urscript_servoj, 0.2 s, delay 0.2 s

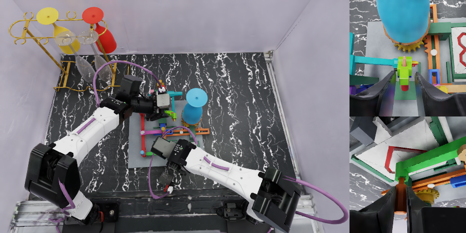R joints 58 102 72 -59 8 -91, 219 -61 77, 12 -7 -99, 51 86 1, 15. L joints -25 107 77 -18 50 45, 369 11 141, 7 -88 -47, -100 -4 -7, 27. Camera 73 -3 839, 37 -2 -93, -2 -100 1
servoj([1.0138, 1.7763, 1.2527, -1.0283, 0.1329, -1.5856]) # right
rq_move(213) # right
servoj([-0.4327, 1.8762, 1.3443, -0.3055, 0.8799, 0.7863]) # left
rq_move(178) # left

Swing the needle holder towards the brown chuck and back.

rq_move(255) # right
servoj([-0.4321, 1.8778, 1.3379, -0.3001, 0.8857, 0.7928]) # left
rq_move(195) # left
